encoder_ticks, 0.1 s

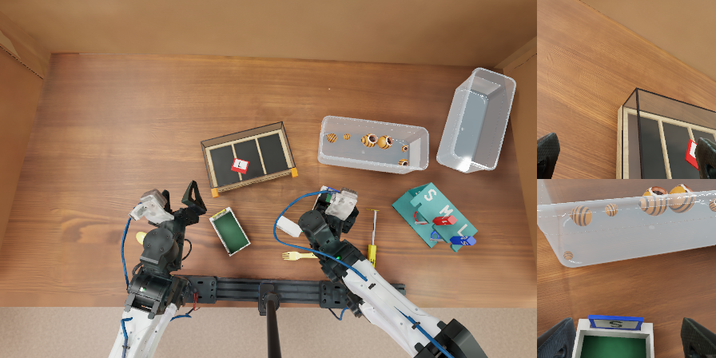R joints 41 71 21 -3 49 40, 270 -187 94, 79 -32 -53, -33 -94 7, 62. L joints -14 26 14 -9 -17 -33, 260 237 177, 93 9 -35, 24 -88 41, 85. Camera 156 9 862, 20 0 -98, 4 -100 0
2516,2850,2282,2019,2604,2504,62,1888,2347,2212,1951,1852,1676,85

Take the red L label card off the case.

2472,2696,2295,1916,2545,2446,62,1859,2489,2275,1950,1871,1722,84
